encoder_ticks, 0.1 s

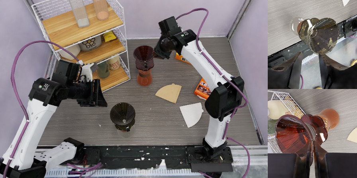R joints 27 107 109 -53 3 52, 420 -69 240, 58 24 -78, -29 -83 -47, 6. L joints -22 59 76 -75 22 -19, 153 160 274, 31 -54 -78, -26 -84 48, 30. Camera -179 6 958, 50 3 -87, -1 -100 -4
2351,3269,3292,1444,2080,2645,6,1798,2721,2916,1200,2302,1835,30

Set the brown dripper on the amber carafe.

2350,3249,3220,1510,2080,2644,0,1798,2721,2916,1200,2302,1835,30
